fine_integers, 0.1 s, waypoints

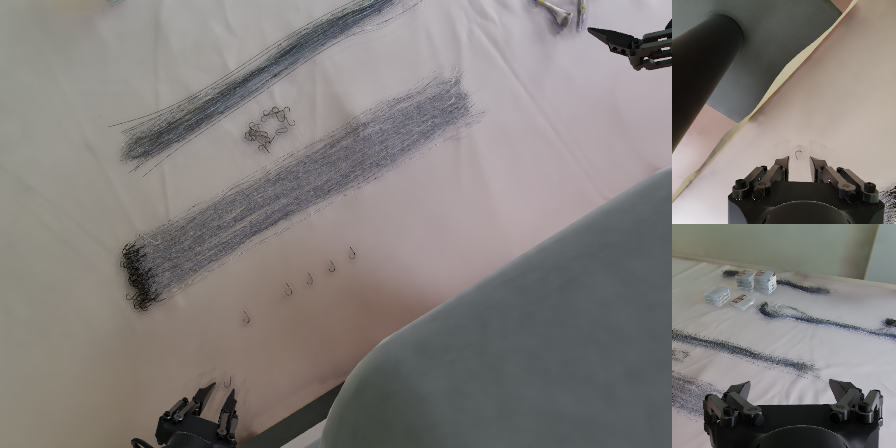R 299 -454 226, 76 29 -58, 37 -93 1, 89. L 169 151 24, 33 -39 -86, 76 65 0, 25. Camera 116 17 1091, 15 -9 -98, -52 -85 0
29896,-45427,22606,-26109,-5040,-13487,8940,16887,15148,2380,10990,23937,-3061,2512

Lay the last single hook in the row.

29896,-45427,22606,-26109,-5040,-13487,8940,17232,14480,3129,11002,25355,-2326,2578
